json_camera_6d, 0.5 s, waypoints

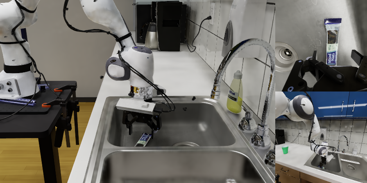R 16 174 1071, 0 94 35, -94 -12 32, 87. Camera 454, 0 -94 -35
{"arm": {"position": [0.016, 0.174, 1.071], "rotation": [-0.339, 0.328, -0.882, -0.941, -0.118, 0.318], "gripper": 0.087}}

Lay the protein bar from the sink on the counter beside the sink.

{"arm": {"position": [0.013, 0.196, 1.075], "rotation": [-0.341, 0.328, -0.881, -0.940, -0.119, 0.320], "gripper": 0.087}}
